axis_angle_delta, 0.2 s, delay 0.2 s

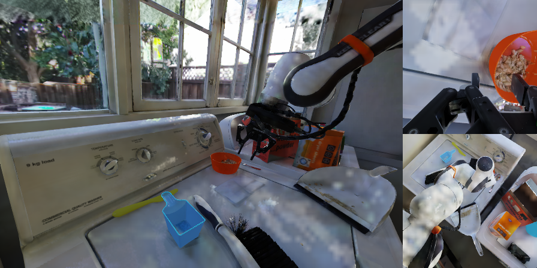R 684 217 123, 23 15 -96, 80 53 28, 45. Camera 339 680 339, 78 -57 -27, -58 -81 7

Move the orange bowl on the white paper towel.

position: 1.2 0.9 -3.7; rotation: 0.49 -0.85 -0.21 0.6; gripper: 4.5
